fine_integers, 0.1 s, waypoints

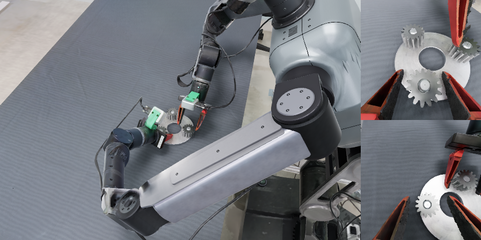R 256 -6 61, 13 67 -73, 98 -18 0, 58. L 342 21 18, -32 -74 -60, -92 39 1, 57. Camera 122 614 829, 17 -62 -77, -97 -26 0
25564,-566,6148,-19648,-16385,-7748,5754,34179,2126,1843,12741,-18992,6219,5744

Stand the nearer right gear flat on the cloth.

25485,-465,5188,-19602,-16384,-7783,5780,34459,2653,1380,12795,-19201,6251,5756
